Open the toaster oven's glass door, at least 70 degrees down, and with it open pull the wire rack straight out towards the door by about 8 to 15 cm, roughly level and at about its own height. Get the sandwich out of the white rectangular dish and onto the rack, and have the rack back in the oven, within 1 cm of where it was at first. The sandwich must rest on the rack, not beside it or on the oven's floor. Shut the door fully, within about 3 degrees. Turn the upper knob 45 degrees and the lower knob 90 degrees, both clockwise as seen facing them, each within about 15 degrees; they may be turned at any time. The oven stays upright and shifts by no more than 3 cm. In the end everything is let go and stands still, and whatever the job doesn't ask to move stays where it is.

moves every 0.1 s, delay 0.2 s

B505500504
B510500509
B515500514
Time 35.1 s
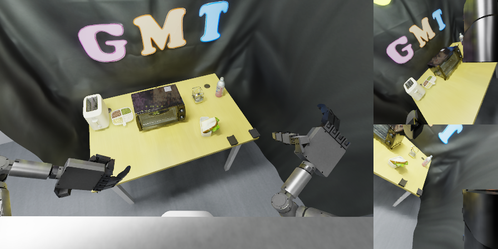C554 R610652350486573566401492488162e610621249 L400675332472533590596504528168e387625248 E500554

B519500516
B520500519
B520499520
B520499520
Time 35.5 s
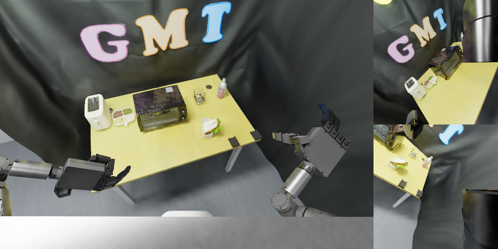C554 R609651351485573566401492487162e610620250 L399673331471533590596504529168e387624247 E500554

B520499520
B520499520
B521500520
B521500520
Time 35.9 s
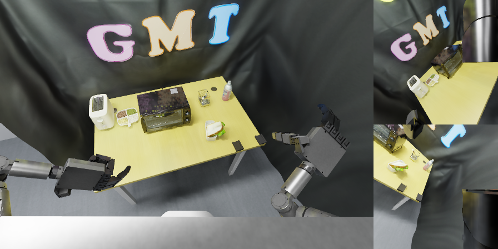C554 R610651351485573566401492487162e611620250 L400673332472533590596504529168e388624247 E500554

B521500520
B521500520
B520500520
B520500520
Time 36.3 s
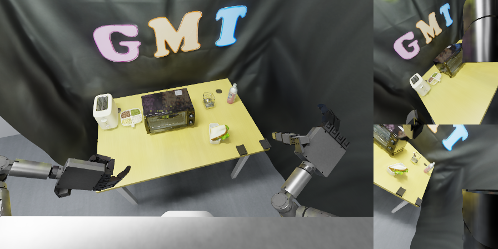C554 R606650352485573566401492487162e607619250 L396673331471533590596504529168e384623247 E500554

B520500520
B520501520
B520501520
B521501520
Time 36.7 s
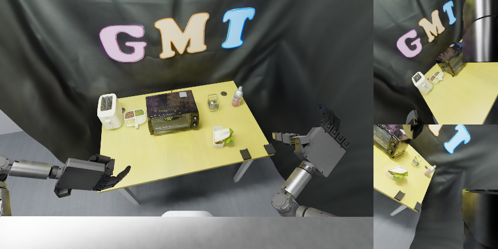C554 R609653350485573566401492487162e610622249 L399675329471533590595504530168e388626245 E500554

B521501520
B521500520
B521500520
B520500520
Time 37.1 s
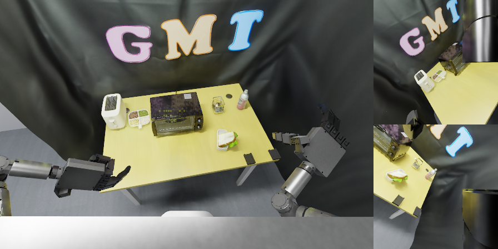C554 R609652351485573566401492487162e610621250 L399674330471533590595504529168e387625246 E500554

B520501520
B520501520
B520501520
B521501520
